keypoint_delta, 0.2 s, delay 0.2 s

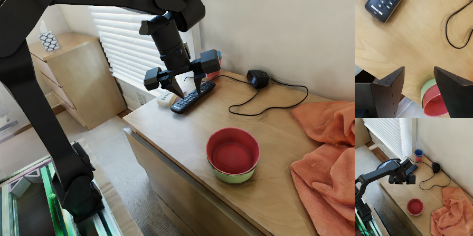R -15 287 470, 20 98 10, 98 -19 -10, 40. Camera 430, -10 61 79, 99 17 0

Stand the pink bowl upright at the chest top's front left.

R546499448507495521451515452
